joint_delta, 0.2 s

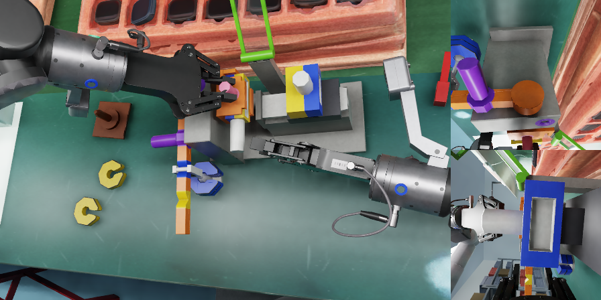R joints 38 64 -97 -99 121 13 48, 277 -44 139, 21 98 1, 4 0 -100, 34. L joints -77 51 93 -113 125 -37 27, 345 2 184, 7 -65 -76, 100 7 3, 15. Camera 149 -197 696, 21 34 -92, 8 -94 -34

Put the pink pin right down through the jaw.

R524540503469487521442525 L501502500496503501496515
